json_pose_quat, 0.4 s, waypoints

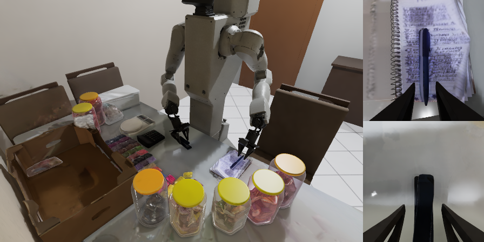R 280 34 27, 11 59 -80, 98 -18 -1, 57. L 170 373 34, 52 -5 -85, -8 -100 1, 34. Camera 1000 658 828, -62 -55 -57, -67 75 0
{"right": {"position": [0.280, 0.034, 0.027], "rotation": [0.206, -0.730, -0.605, -0.243], "gripper": 0.057}, "left": {"position": [0.170, 0.373, 0.034], "rotation": [0.017, 0.962, -0.035, 0.270], "gripper": 0.034}}

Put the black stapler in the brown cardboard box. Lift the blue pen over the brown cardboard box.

{"right": {"position": [0.281, 0.035, 0.027], "rotation": [0.204, -0.731, -0.603, -0.245], "gripper": 0.012}, "left": {"position": [0.171, 0.372, 0.032], "rotation": [0.016, 0.962, -0.038, 0.271], "gripper": 0.000}}
